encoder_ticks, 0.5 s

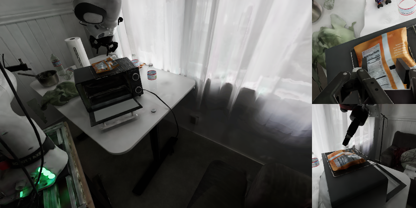R joints -11 -6 37 -133 54 125 109, 417 348 300, -13 63 -77, 87 -30 -39, 49. Camera 197 -503 565, 42 65 -63, 81 -59 -7
1926,1976,2465,537,2661,3474,3292,49

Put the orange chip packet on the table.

1980,2059,2542,614,2431,3599,3402,50
